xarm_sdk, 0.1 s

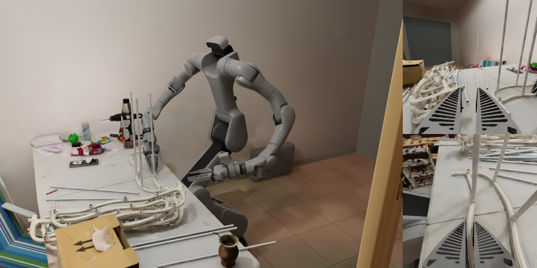R 198 -150 19, 23 66 -71, 94 -33 0, 15. L 205 271 154, 82 -54 -16, -55 -83 1, 33. Base. Camera 1038 1577 941, -53 -78 -34, -83 56 0
right.set_servo_cartesian([197.6, -149.9, 18.8, 179.6, -44.8, 71.1])
right.set_gripper_position(106)
left.set_servo_cartesian([205.2, 270.6, 154.0, 177.3, -80.7, -30.8])
left.set_gripper_position(231)
base.move(0.0, 0.0, 0.0)

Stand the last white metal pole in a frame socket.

right.set_servo_cartesian([197.6, -150.1, 18.6, 179.7, -44.7, 71.0])
right.set_gripper_position(60)
left.set_servo_cartesian([207.6, 312.1, 153.2, 177.5, -74.3, -25.9])
left.set_gripper_position(243)
